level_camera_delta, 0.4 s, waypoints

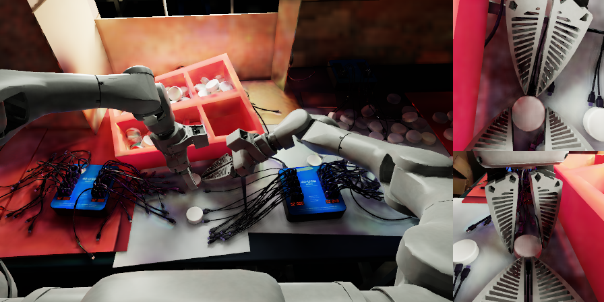R -78 768 548, -80 59 -7, -8 0 100, 8. L -125 768 542, 16 99 5, 27 0 -96, 47. Camera 801, -2 76 65, 100 2 0

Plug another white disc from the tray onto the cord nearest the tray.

R492500498500500500492 L502499499500500499489
